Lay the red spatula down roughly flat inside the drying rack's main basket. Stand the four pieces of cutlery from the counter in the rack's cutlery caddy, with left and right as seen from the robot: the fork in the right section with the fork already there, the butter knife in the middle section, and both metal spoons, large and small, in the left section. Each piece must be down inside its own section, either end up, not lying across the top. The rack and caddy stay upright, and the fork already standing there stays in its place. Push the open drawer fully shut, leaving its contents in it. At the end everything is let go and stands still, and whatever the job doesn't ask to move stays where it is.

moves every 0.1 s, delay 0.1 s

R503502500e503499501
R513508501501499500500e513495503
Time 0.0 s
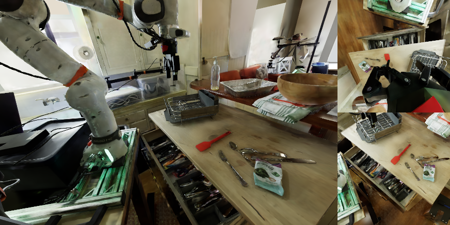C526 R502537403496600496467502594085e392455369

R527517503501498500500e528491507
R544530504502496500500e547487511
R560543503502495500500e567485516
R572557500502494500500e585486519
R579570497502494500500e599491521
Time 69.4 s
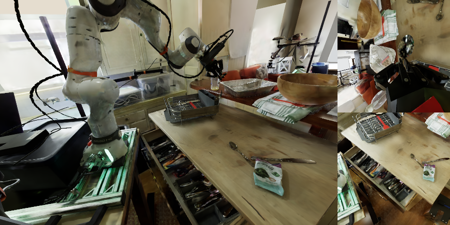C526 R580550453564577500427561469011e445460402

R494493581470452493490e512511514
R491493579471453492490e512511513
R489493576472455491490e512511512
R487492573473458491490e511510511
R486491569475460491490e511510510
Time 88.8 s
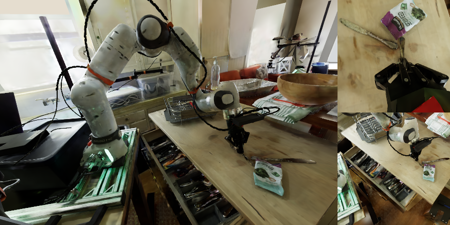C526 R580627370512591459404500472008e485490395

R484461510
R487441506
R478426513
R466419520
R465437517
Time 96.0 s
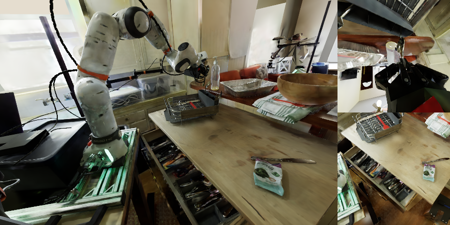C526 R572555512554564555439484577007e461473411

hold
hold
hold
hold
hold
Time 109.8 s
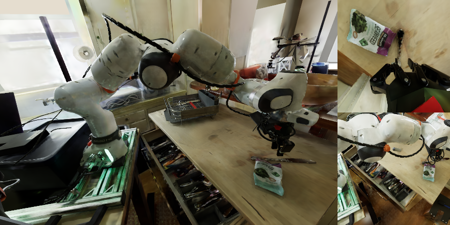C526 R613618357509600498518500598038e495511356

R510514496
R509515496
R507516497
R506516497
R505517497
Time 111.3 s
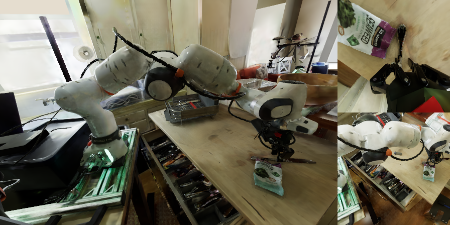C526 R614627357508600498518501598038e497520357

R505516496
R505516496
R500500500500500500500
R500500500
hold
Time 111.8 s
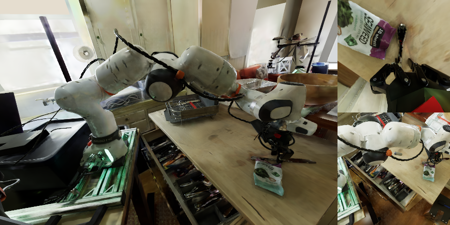C526 R615628357508600498518501598038e497521358

hold
R499502498
R498502498
R498503496501499500492
R499503495501498499492
R499503494501498499485
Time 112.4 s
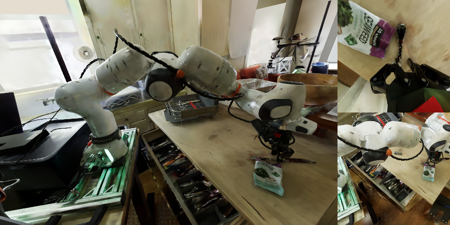C526 R615628357508600498518501598033e497521358

R499504494501498499492
R499504495501498499482
R499504497501498499490
R499504498501498499491
R499503499
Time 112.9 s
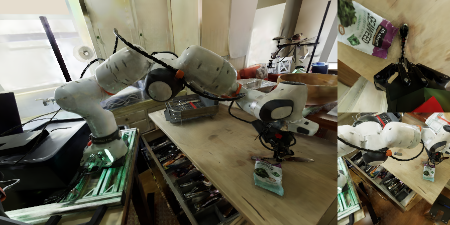C526 R615628356508600497518501598014e497521357

R499503499
R499503499
R499503499
R499503500
R499503500
R498503500
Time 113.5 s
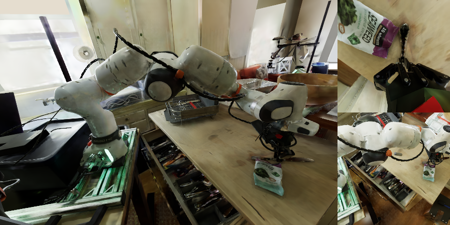C526 R615628355508600497517501598014e497521357

R498503500501499500486
R498503500501499500486
R498502500501499501487
R498502501
R499501501
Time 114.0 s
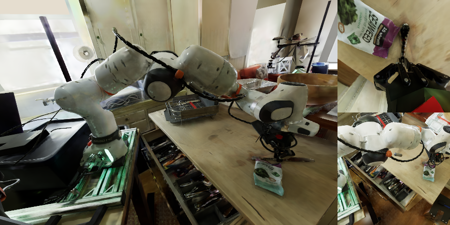C526 R615628355509600498516500599014e497520356

R499500501
R499492501
R499485501
R499465501
R499446502
R483432504
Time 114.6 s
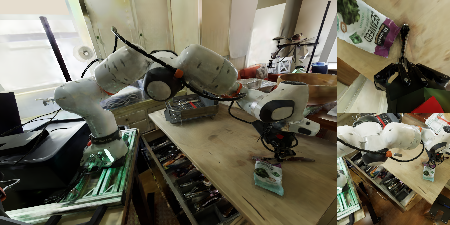C526 R615626355509600499516500599014e496518356

R466425506
R450425507
R455444506500502503490
R451446506500503502490
R450446508501504501490
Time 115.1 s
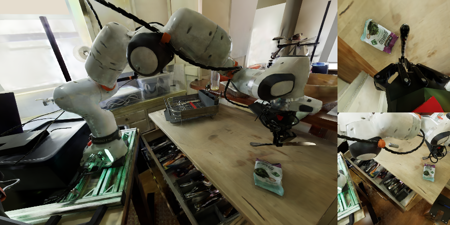C526 R607604355509600498513501599014e488497353

R447440510501504500490
R444433510501504500490
R443428510500504499490
R443427509500503499490
R443427509500503499490
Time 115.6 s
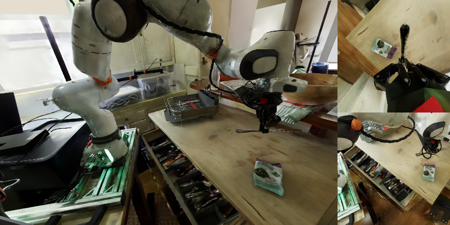C526 R590585357508600499514500599014e474476354

R459446507
R474464505
R488480505
R497488506
R503490506
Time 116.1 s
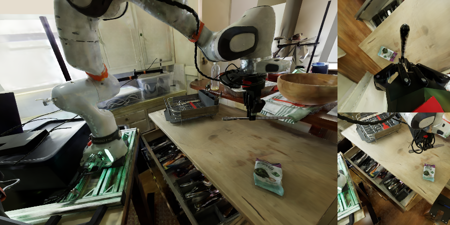C526 R576572358508600497516502599014e459463359

R506489504
R506490502
R506491501
R504494501
R502498500
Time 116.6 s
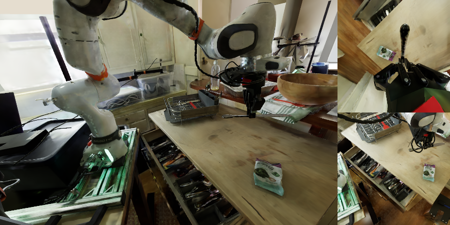C526 R577570359509600499517500599014e459463359

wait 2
R501502500
R501502500
R501502500
R501502500
R501502500
R501502500
hold
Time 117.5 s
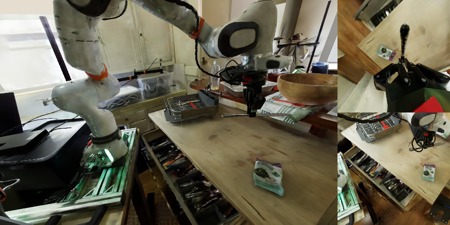C526 R577569359508600499517500599014e459463359

hold
hold
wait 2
R502499501499498500490e501500501
R505499504497494499490e502500504
R510498510494487498490e504501507
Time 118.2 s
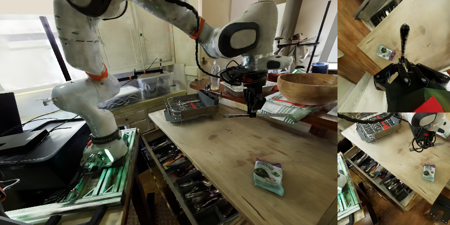C526 R578569359508600499515500599014e459463360

R517497517489478496490e506501513
R524495524485470495490e508502518
R531492532481462493490e510502523
R536488540478455492490e510503527
R540484549475449492490e509503531
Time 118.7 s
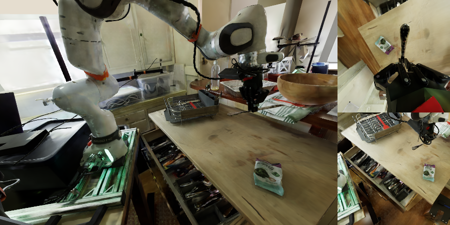C526 R582568366513599490488511599014e461463363

R541479559472444492490e508503535
R542474570469440491490e507503538
R541469581466436491490e504503540
R537465592463434491490e501503541
R532462602461433491490e498503542
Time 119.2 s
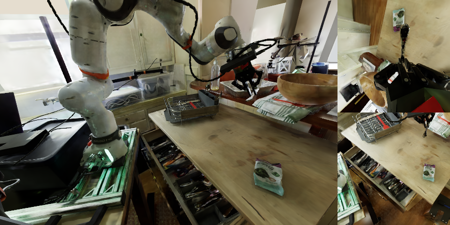C526 R597558394539588473427548549014e463464378

R524459611459433491490e495503543
R516457617458434490490e492503543
R506456621457436489490e489503541
R497456622456439488490e486502539
R487457620457443487490e484502536
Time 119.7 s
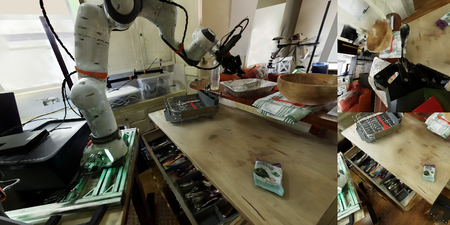C526 R602543438571568480433556452014e460465393

R480460615459447486490e483502533
R474463607462452486490e482502530
R470467596465457486490e483501526
R470472583469463487490e484501522
R472477569474469488490e486501517
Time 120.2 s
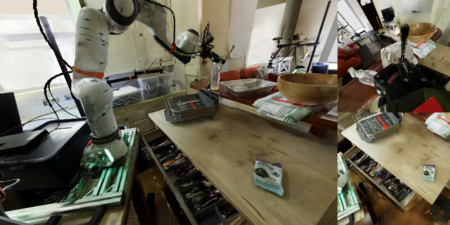C526 R592528480587549502489524404014e454465405

R477483553480476490490e489501513
R485489535487483493490e493501509
R492495519493490496490e496501505
R497498509497494498490
R499500505499496499490
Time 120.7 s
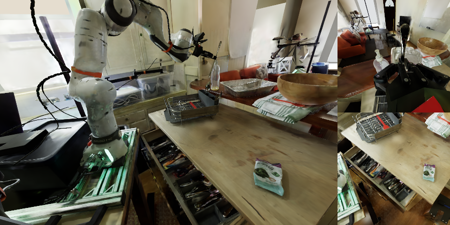C526 R584523496590541513513502401014e450465409

R499500505500496499490
R498500506500496499490
R498500506501496500490
R498500505
R499500503
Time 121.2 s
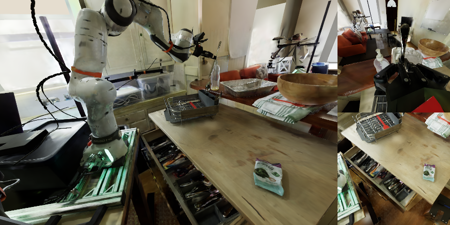C526 R584523497590541515516501401014e450465409

hold
hold
hold
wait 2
R500508500
R501515500
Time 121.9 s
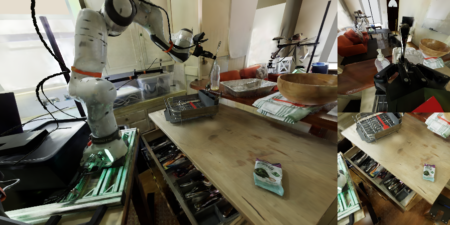C526 R584523497590541516517501402014e450466409

R501529500
R502540500
R502547500
R501549500
R501549500
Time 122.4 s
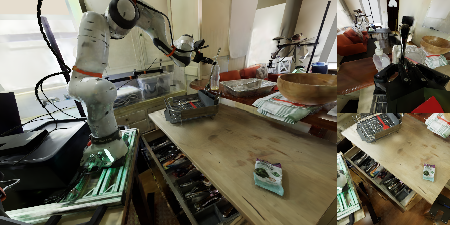C526 R585535497590541517517501402014e452468413

R500547500
R499545500
R498545500
R497544500
R496544500
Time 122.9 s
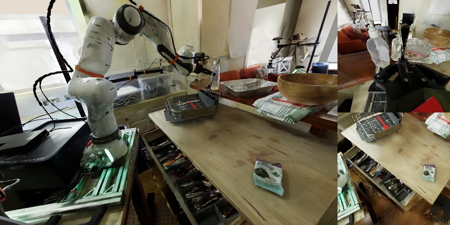C526 R584554497589542517518501402014e455474418

R496544500
R496543500
R497539499
R497535499500502497490
R497527500500502497490
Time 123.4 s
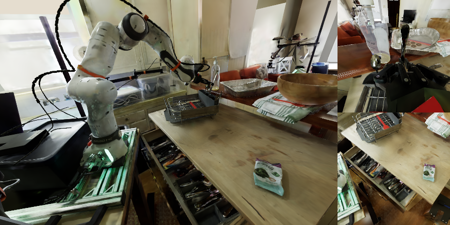C526 R581572497589543517519502402014e457480424

R496522500500502497490
R497512501501502498490
R499504500
R501498500501502498525
R501494500501501498525
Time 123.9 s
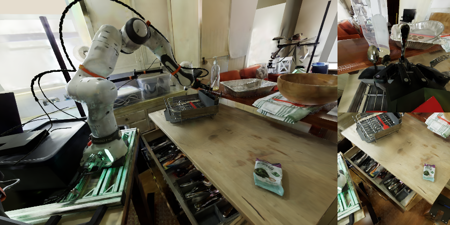C526 R580580497589543517518501402014e457483427

R501494499500501498525
R500496498500501498516
R490493496500502498507
R481489494
R470476492
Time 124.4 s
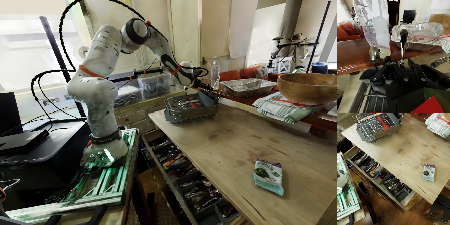C526 R580579498589542517518501402038e457483426

R462463488
R460446485
R461434481
R462428478498503501500
R462428476498503501500
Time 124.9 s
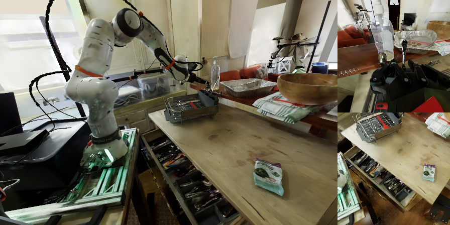C526 R572564500590539519519503402038e450474421

R469450476497503501500
R476474478497503502500
R483494479496503502500
R488504483496503502500
R490505486496503501500
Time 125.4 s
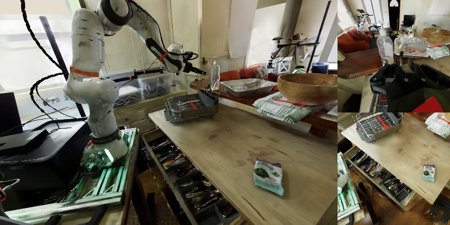C526 R565548497590540519519504402038e444464411

R492503488497503501500
R492500491498502500500
R494498494
R496497496
R498498499
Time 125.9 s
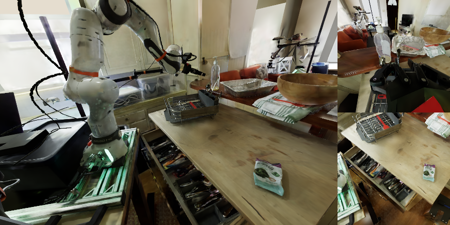C526 R563549494590541516517502401038e443463410

hold
hold
R502501501
R502501501
R502501501
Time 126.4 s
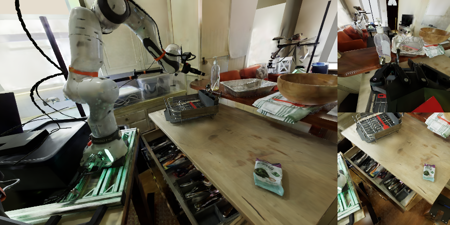C526 R562548493590540516517501401038e442462409

R502501501
R502501501
R502501501
R502501501
R502501501
R502501501
R502501502
R501501502
R501501502
R501500502
R502500502
R502499502
hold
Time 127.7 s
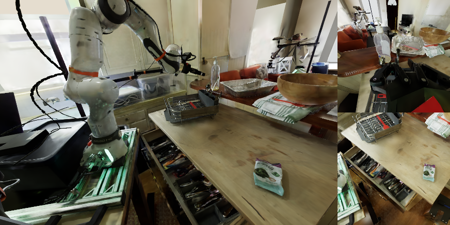C526 R563549493590541516517501401038e443462409

hold
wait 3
R501501497500501501500e500500499
R505503489501503502500e501499497
R511505476502507503500e503498494
R517508460503511505500e505497491
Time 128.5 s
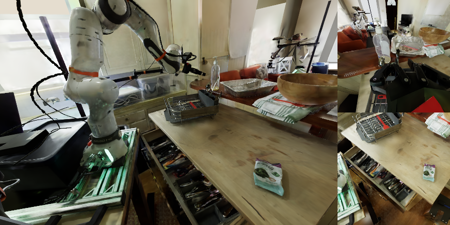C526 R564549492590541514515502401038e443463409

R522511443504515507500e507496487
R524514427505519509500e507495482
R523517412505522511500e507493478
R520519399507525512500e506491474
R515519387509528513500e504490469
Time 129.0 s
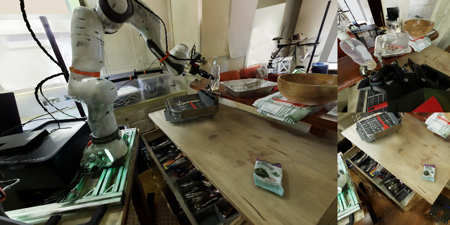C526 R575553473588547499494509401038e447463406

R508519377511531514500e502488465
R500520369512534515500e499487462
R490521364514536515500e497486460
R480523362516538515500e494486459
R468524362517540515500e491486458
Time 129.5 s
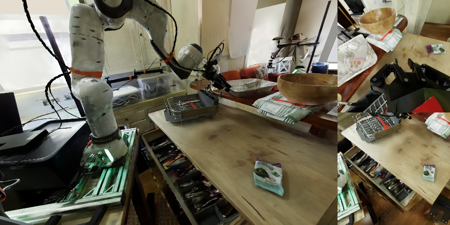C526 R584563421569565470446519418038e452461395

R457524364519541514500e487486458
R446525370520542513500e484486459
R436524378522542512500e480487460
R427524387523543511500e477487462
R421523397525543509500e473487464
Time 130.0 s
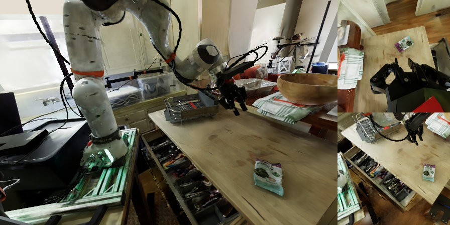C526 R573574367535584459408522467038e452458381

R416521408525543507500e471488466
R413519420526543505500e468488469
R412517432526542502500e466489473
R414515443525541500500e464489477
R416513454524540499500e463490481
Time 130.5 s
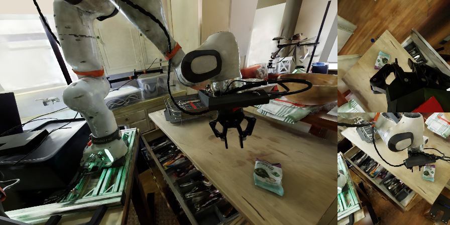C526 R547583328509597476407516532038e447456369

R419511464524539497500e463491485
R424509472523537495500e463491489
R430506478521535494500e463492492
R435504484519533493500e464493495
R441503489518531493500e465493497
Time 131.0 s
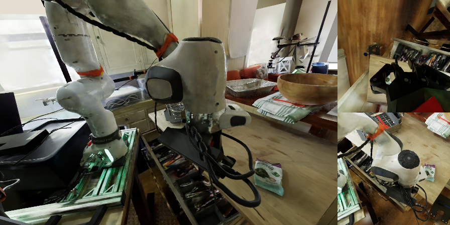C526 R520589308507600500437504578038e438454362

R447502493516529492500e467494499
R453500496514526492500e469494501
R459499499512523492500e471495503
R465498502511519492500e474496504
R472498506509515493500e477496505
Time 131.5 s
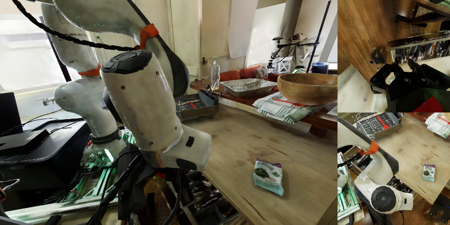C526 R504591301517598512469494595038e432453360

R479497508507511494500e481497506
R486497511505506496500e484497506
R492497512503502497500e487498506
R496497513503500498500
R497497513502499498500
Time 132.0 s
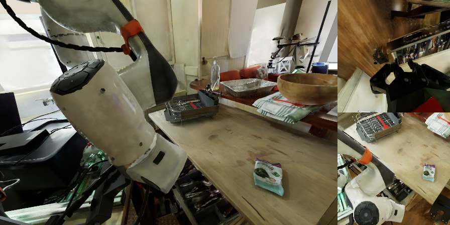C526 R497591298524596515485488598038e428452360

R497497512502498498500
R496497512
R496497510
R497497507
R498498504
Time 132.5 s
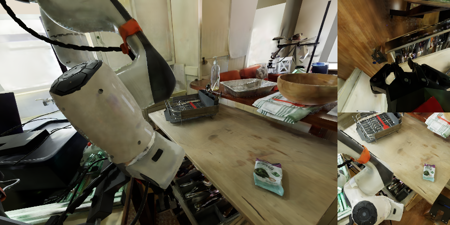C526 R496591301525595517484487598038e427452361

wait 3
R501501498
R501501498
R501501498
R501501498
R501501498
R501501498
R501501498
R501501498
R501501498
R501501498
hold
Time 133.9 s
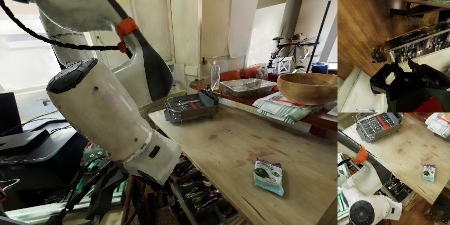C526 R496590302526595517483487598038e425451362

hold
hold
hold
hold
hold
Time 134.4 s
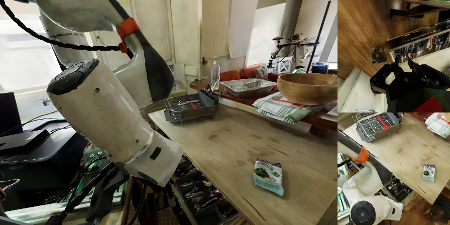C526 R496590301526595517483487598038e426452361

R500507501
R500513501
R500526501500500500494
R500537499499500500494
R500545497498500501492
R500550495497500502500
